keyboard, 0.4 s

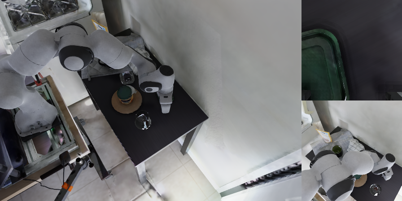R 72 1076 610, 0 100 -5, 6 -5 -100, 74. Camera 1097, 0 87 50, 100 0 0

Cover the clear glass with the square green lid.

> f3 i1
